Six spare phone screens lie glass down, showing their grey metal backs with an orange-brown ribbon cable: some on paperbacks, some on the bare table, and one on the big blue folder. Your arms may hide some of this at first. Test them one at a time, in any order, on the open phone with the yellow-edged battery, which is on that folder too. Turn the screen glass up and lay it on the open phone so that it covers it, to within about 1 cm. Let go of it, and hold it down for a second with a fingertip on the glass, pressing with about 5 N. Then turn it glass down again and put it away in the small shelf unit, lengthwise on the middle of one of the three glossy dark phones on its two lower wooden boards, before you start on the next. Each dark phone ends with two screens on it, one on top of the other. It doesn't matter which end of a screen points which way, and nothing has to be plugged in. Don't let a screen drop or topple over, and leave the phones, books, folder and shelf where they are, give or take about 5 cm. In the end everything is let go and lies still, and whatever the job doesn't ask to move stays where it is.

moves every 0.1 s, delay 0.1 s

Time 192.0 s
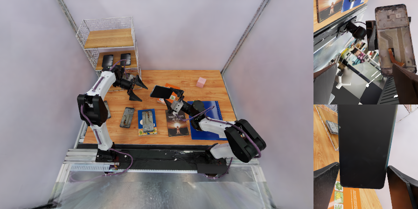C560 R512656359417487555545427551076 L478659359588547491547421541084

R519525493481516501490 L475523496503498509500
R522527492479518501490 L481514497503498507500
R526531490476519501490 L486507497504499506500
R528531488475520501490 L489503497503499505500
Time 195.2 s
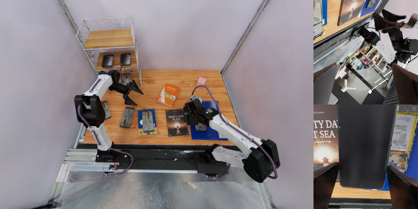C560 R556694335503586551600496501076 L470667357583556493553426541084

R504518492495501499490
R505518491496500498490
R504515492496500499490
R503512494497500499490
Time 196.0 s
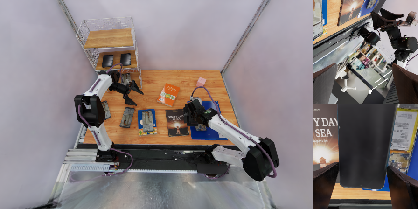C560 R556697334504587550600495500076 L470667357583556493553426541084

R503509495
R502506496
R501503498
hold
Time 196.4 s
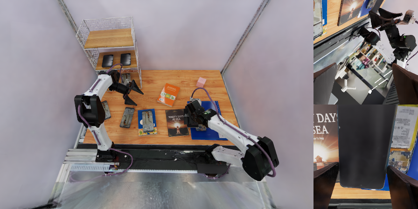C560 R557699333505588547600494500076 L470667357583556493553426541084

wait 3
R504500499500497499490
R508500497499494499490
R521500495499493499490
R531498494500492500490
R538497498502496500490
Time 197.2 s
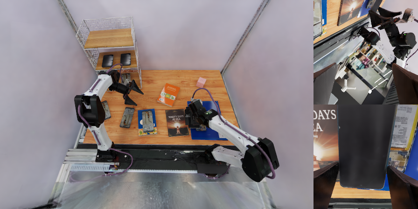C560 R561700332504589546600494502076 L470667357583555493553426541084

R538497501504498500490
R523498502503497500490
R513503504504497500490
R507506506504497501490
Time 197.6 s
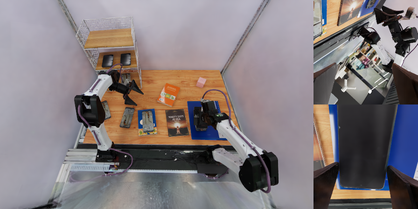C560 R573700332506588547600495497076 L470667357583555493553426541084

R504513505504498501490
R503514505503499500490
R499511505503497500490
R498508506503497500490
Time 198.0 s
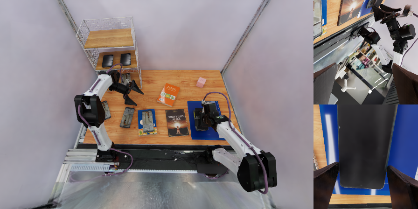C560 R575705331506588547600495497076 L470667357583555493553426541084

R498507505502497500490
R498508503
R498506503
R499505502
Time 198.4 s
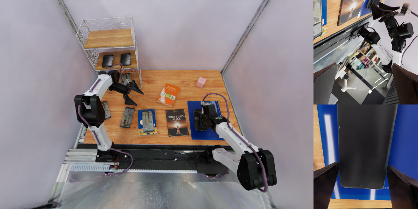C560 R575708331506588548600495497076 L470667357583555493553426541084

R499505502
R499505501501498500490
R499505500
R499503500499498500490
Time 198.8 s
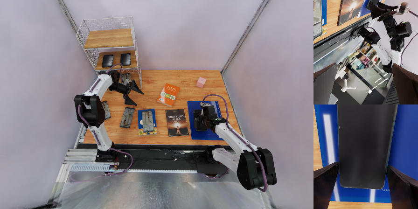C560 R575710331505588548600495497076 L470667357583555493553426541084

R499501501
R499500502
R498500501
hold
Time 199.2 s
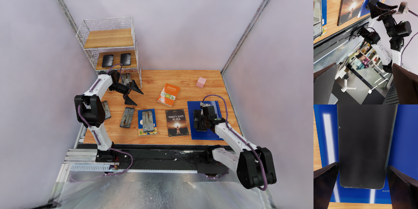C560 R575711331505588548600495498076 L470667357583555493553426541084

hold
hold
hold
R499499500500499500514
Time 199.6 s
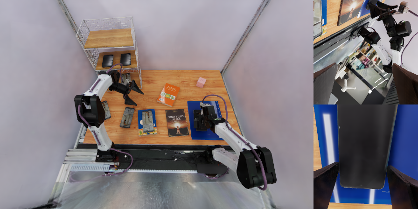C560 R575711331505588548600495498076 L470667357583555493553426541084

R500499500500499500509
R500499499500500500508
hold
R500491500
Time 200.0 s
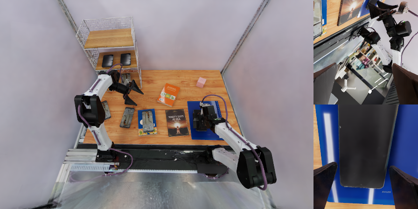C560 R575711331504588548600495500083 L470667357583555493553426541084

R500484501
R499474502
R497466504503501500500
R492468509504502500500
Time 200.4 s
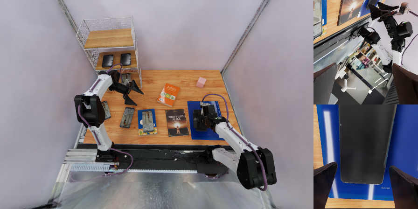C560 R575708331504588547600495500083 L470667357583555493553426541084

R487475512504503499500
R479489518503504500500
R476498522503505500500
R480501521504506500500
